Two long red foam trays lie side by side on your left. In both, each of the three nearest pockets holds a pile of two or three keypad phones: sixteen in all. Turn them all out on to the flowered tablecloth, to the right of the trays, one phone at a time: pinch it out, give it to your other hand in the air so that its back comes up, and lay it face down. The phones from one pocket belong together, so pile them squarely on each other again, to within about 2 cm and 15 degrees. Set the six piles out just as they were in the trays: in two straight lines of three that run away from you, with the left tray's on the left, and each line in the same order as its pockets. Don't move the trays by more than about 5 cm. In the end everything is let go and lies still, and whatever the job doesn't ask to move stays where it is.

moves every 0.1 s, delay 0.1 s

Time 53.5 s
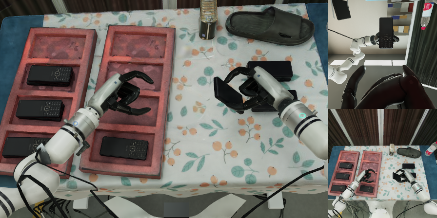C565 R536686343402519501501500600054e611615274 L479683342599492493507496600067e401644249

R545534484499501471490 L471526478500500526500
R541536484499501471490 L473528478501500526500
R539537486499501471490 L475529478501501526500
R532538487499501472490 L477530478501500526500
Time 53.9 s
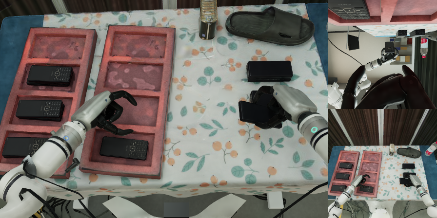C565 R555701337420561501502500600054e611613276 L469694333595531491511497599067e403644236

R526539488499500472490 L478531479501500526500
R517535491499500479490 L483531482501500526500e528510477
R511531494500500485490 L487530485501500526500
R506525497500500492490 L492524491501501521500
